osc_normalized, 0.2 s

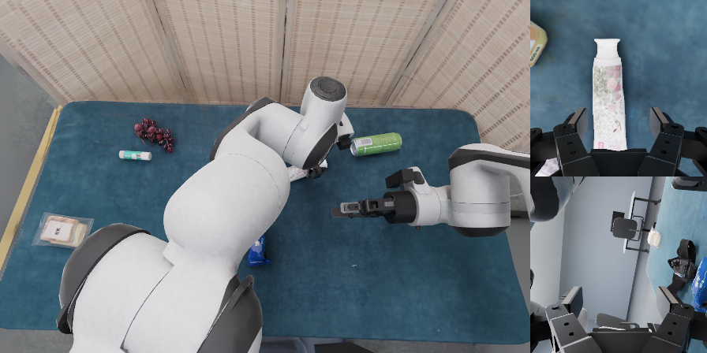R 411 -185 212, 0 100 1, 15 1 -99, 70. L 587 -141 87, -1 1 -100, -97 -24 1, 60. Camera 228 -5 880, 38 -2 -92, -6 -100 0

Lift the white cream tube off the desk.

[0.000, 0.000, 0.000, 0.000, 0.000, 0.000, -0.66, 0.012, -0.013, -0.072, 0.000, 0.000, 0.000, -0.42]
